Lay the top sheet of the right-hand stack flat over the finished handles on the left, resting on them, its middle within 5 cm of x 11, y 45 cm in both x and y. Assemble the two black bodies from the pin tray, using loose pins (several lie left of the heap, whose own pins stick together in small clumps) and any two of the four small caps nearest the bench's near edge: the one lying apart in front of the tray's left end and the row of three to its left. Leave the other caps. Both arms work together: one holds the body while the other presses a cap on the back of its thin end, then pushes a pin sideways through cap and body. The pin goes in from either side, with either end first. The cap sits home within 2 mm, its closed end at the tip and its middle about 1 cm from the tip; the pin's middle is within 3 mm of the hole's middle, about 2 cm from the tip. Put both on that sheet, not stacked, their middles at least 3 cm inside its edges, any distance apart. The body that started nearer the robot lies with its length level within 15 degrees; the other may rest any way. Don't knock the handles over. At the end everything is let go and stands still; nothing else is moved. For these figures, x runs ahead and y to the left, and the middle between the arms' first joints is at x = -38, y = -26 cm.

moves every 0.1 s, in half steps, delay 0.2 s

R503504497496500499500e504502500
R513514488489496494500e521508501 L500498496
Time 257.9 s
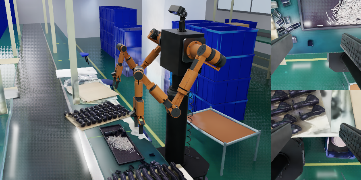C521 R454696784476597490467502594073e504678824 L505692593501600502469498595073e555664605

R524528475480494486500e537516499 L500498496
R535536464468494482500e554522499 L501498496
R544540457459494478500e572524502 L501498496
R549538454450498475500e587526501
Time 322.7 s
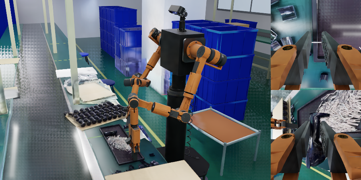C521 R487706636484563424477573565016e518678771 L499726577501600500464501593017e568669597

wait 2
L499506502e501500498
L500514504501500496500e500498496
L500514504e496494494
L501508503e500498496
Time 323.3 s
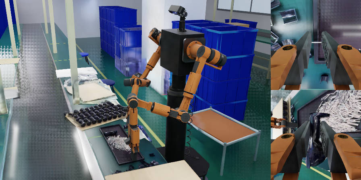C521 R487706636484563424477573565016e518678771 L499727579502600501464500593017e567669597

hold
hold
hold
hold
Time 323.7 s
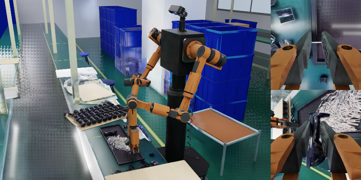C521 R487706636484563424477573565016e518678771 L498727578502600501464500593017e567668596

L499500497e500496496
L500500496e500494489
L500500494501500498500e500492487
Le498494493
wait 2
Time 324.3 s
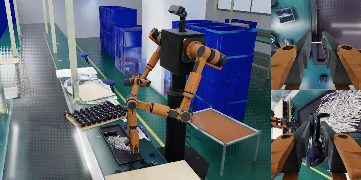C521 R487706636484563424477573565016e518678771 L498728578503600502464499593017e567668595

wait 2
L501500498499500502500e507502498
L501500496498500506500e517506494
L504500495498500506500e519508494
L503502497e510504497
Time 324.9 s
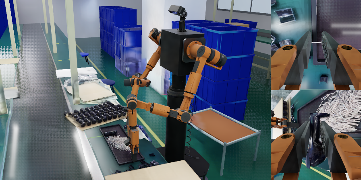C521 R487706636484563424477573565016e518678771 L498727578501600501464499593017e568668594

hold
hold
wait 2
L501500498500500500515
L501500498500500500515
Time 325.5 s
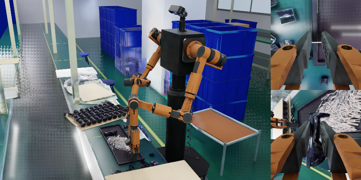C521 R487706636484563424477573565016e518678771 L498727578500600501464499593017e570668594

L501500498500500500512
hold
hold
hold
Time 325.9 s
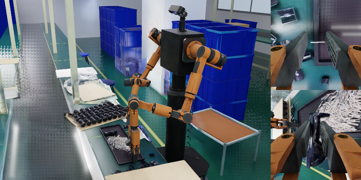C521 R487706636484563424477573565016e518678771 L499728578500600501464499593030e570668593

hold
L500484500
L500468500
L500480500500544500482
L500496500500590500482
L501500498500598500488
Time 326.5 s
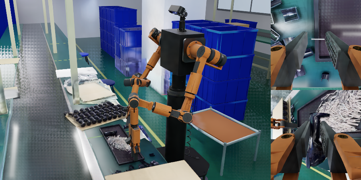C521 R487706636484563424477573565016e518678771 L499724578500600501479499598025e570666590

L503500499498598499500
L501498498499598502500
L501500498500600500500
L501500498500598500500
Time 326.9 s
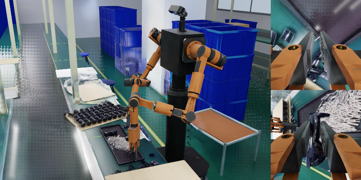C521 R487706636484563424477573565016e518678771 L499724578501600501554499584010e573660580

L501498498500598500500
L504498495502554501500
L505498491506508502500
L505500493506498502500
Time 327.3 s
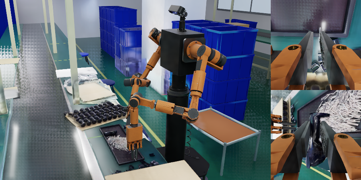C521 R487706636484563424477573565016e518678771 L499724577501600501594499535010e575654572

L506500496506498502500
L506500496506500502500
L504500495
L503500497504500501500
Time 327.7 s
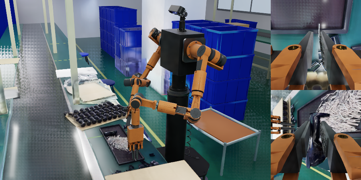C521 R487706636484563424477573565016e518678771 L500724576499600505593499536010e577654570

hold
L503500497504500501500
L503500497
L503500497504500501500
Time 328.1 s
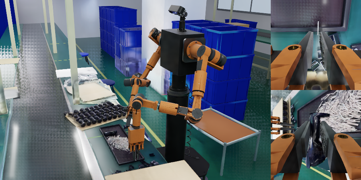C521 R487706636484563424477573565016e518678771 L501724575498600507593499536010e578653569

L503500497
L503500497504500501500
L503500497
L503500497504498501500
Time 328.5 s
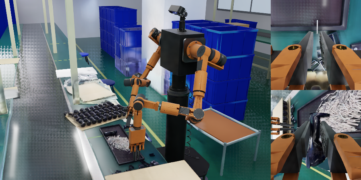C521 R487706636484563424477573565016e518678771 L501724575497599510594500535010e580653568

L501498496
L501498496504500501500
hold
hold
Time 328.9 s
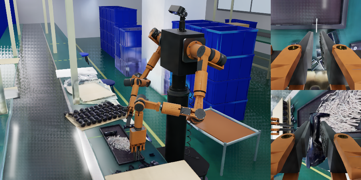C521 R487706636484563424477573565016e518678771 L502724574496599512593500536010e581653568

hold
hold
L499512502e501500498
L499534504499504497500e497496497
L501536503500504496500e493494497
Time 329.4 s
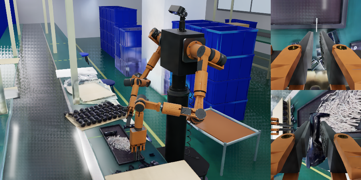C521 R487706636484563424477573565016e518678771 L502724574495599513593500536010e581653567

L500516500e496496499
hold
hold
hold
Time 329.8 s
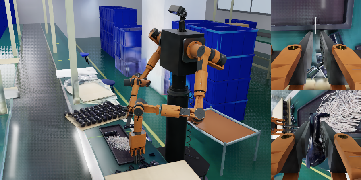C521 R487706636484563424477573565016e518678771 L502729574498599513594498534010e581652567

hold
L499500502e501498498
L497498501502502501500e500494496
L496498500e500494496
Le501498498
hold
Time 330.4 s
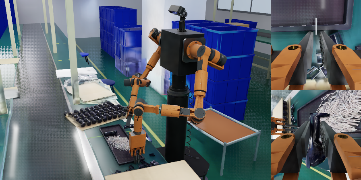C521 R487706636484563424477573565016e518678771 L502729575497599514594498534010e581652567

hold
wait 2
L500500500502500501489
L500500500502500501489
L500500500500500500495
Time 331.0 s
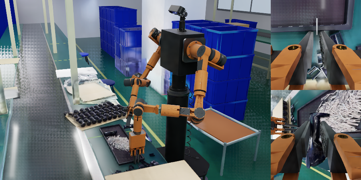C521 R487706636484563424477573565016e518678771 L502729575497599514594498533005e581651566

hold
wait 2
L496470511
L492440522
L494460515
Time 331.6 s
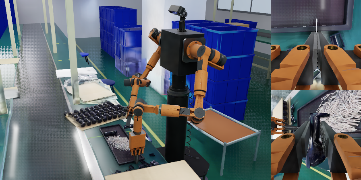C521 R487706636484563424477573565016e518678771 L502728575498599514594497533000e580651566

L499490504
hold
hold
hold
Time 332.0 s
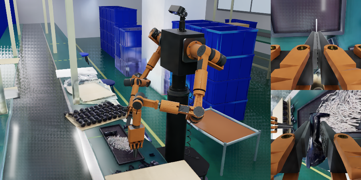C521 R487706636484563424477573565016e518678771 L500721577496599514594499533000e579650566

L500502528510502502500e503512508
L504506598537508505500e510538530
L504498670564512511500e519568556
L505476703582510520500e529584575
L504450692584508527500e538584585
L505438645571504527500e535568577
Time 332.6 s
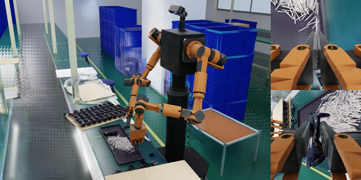C521 R487706636484563424477573565016e518678771 L501719608491583554597495524000e583661575

L502454580544498519500e523542552
L501484530517498506500e509516521
L500498506
hold
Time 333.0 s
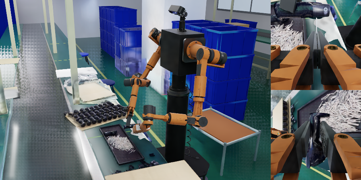C521 R487706636484563424477573565016e518678771 L502711628482558580597500522000e588671587

hold
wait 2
L498508506e499502504
L494526515499502502500e498508512
L494528517e497508514
